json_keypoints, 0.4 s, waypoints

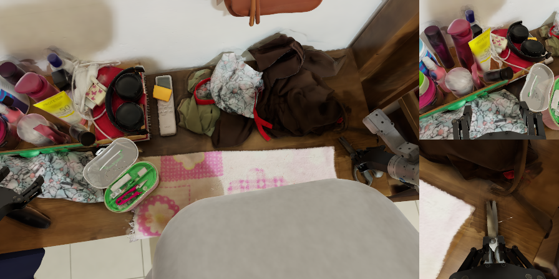R 245 -358 24, 38 19 -91, 46 -89 1, 13. L 258 435 198, 77 -31 -56, -36 -93 3, 72. Camera 118 54 896, 24 -3 -97, -12 -99 0
{"right": {"points": [199.7, -380.8, 132.2, 237.5, -343.1, 23.4, 252.8, -372.2, 23.6]}, "left": {"points": [165.8, 472.7, 265.0, 241.0, 391.9, 199.2, 274.2, 478.1, 196.1]}}

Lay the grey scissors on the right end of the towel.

{"right": {"points": [182.0, -372.8, 171.1, 223.1, -340.4, 62.7, 232.4, -358.1, 62.8]}}
